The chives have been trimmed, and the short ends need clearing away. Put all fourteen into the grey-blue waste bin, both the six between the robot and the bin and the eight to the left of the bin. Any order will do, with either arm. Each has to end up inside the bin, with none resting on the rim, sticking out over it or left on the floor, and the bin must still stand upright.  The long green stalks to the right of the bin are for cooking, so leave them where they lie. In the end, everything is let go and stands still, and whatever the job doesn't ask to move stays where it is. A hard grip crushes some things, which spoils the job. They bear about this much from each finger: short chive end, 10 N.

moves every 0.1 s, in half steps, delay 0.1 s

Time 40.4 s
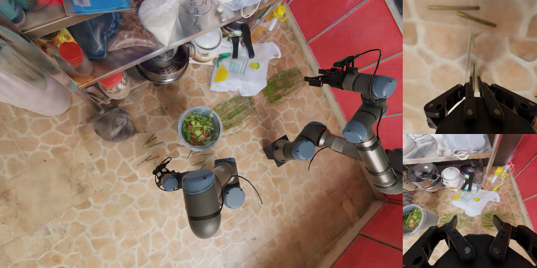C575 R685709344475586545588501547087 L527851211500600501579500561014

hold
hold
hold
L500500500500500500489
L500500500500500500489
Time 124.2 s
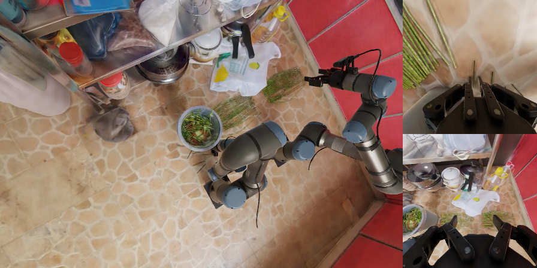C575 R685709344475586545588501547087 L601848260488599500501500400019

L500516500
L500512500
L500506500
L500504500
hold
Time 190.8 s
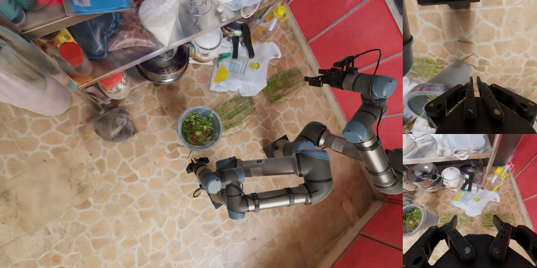C575 R685709344475586545588501547087 L562797239498594534408512463012

L503602508533576498500
L505606513537574503500
L508610516539572507500
L514622520542564510500
L517630524542560510500
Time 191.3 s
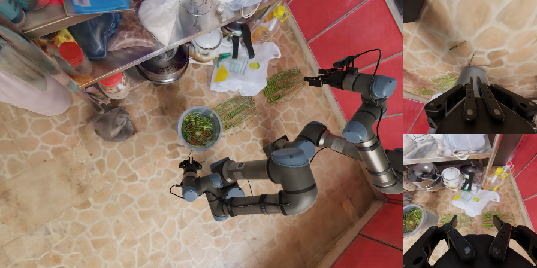C575 R685709344475586545588501547087 L562818241519583552402511517012

L522624524532542507500
L520610520522528507500
L516574513510512505500
L512552509505506502500
L503522503
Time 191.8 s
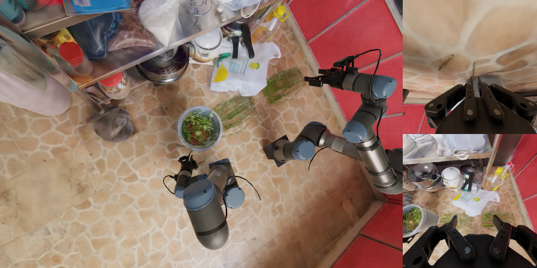C575 R685709344475586545588501547087 L566843246530573561410500544012

L501510502
hold
hold
hold
hold
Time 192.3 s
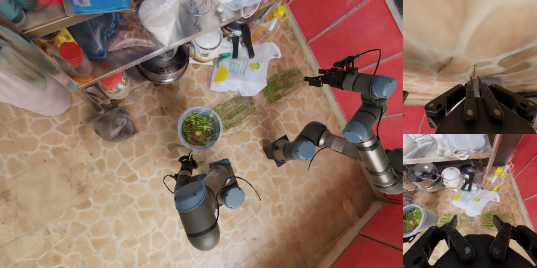C575 R685709344475586545588501547087 L566844246530573561410500544012

L506512517
L514524533
L517528534
L513524523
L507516508
L503512503
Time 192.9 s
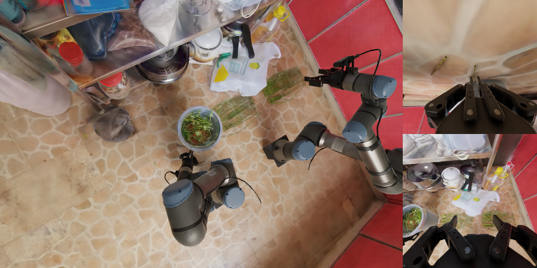C575 R685709344475586545588501547087 L569849251530573561410500544012

L500506500
hold
hold
hold
hold
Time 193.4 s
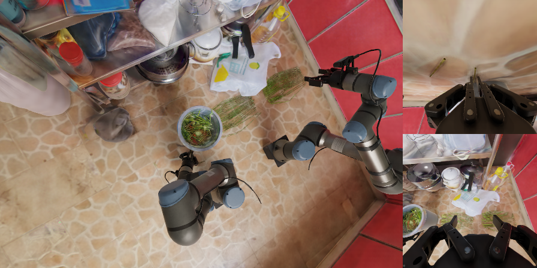C575 R685709344475586545588501547087 L569850251530573561410500544012

hold
L500502500500500500506
L500502500500500500506
L500502500500500500506
L500500500
L500500500
hold
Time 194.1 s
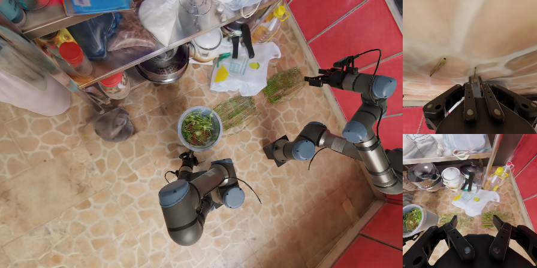C575 R685709344475586545588501547087 L569850251530573561410500544018

hold
hold
hold
L502498499500500500494
L502498499500500500494
L503500501500500500495
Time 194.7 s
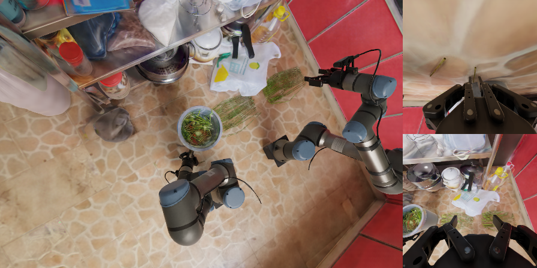C575 R685709344475586545588501547087 L569849251530573561410500544016

hold
hold
L500502500
hold
hold
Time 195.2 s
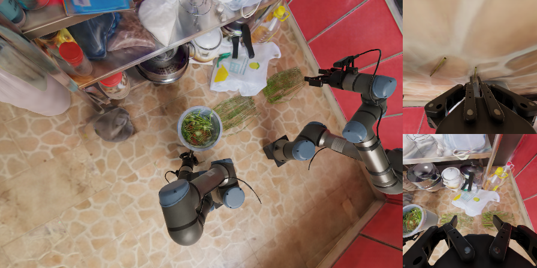C575 R685709344475586545588501547087 L569850251530573561410500544013

hold
hold
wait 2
L500502500500500500490
L500502500500500500490
L500502500500500500490
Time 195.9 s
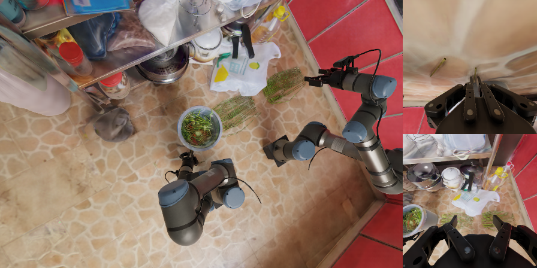C575 R685709344475586545588501547087 L569850251530573561410500544008

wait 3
L500498500
L500496500
L500494500
L502494499
L502494499
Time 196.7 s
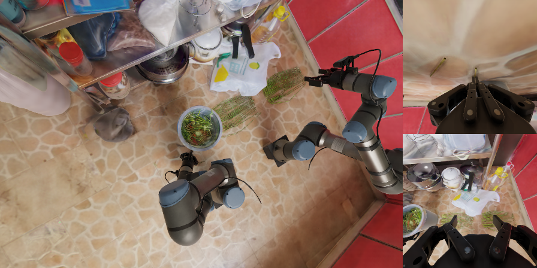C575 R685709344475586545588501547087 L569849251530573561410500544003

L502494499
L500496500
hold
hold
hold
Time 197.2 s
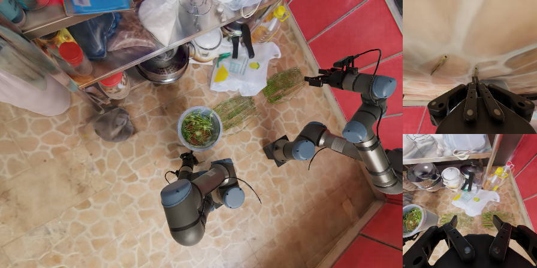C575 R685709344475586545588501547087 L569849251530573561410500544003

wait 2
L499490498
L499480498
L483460483
L470450471
L460450461
L464460466
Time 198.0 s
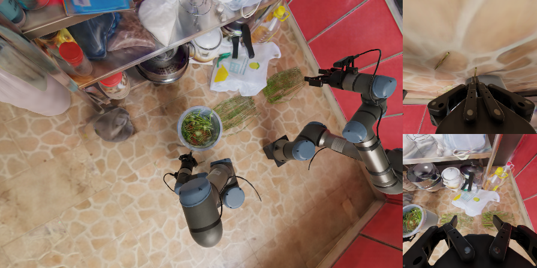C575 R685709344475586545588501547087 L565840247530573561410500544003

L480460475
L491456480
L499438481
L501428478
L497422475
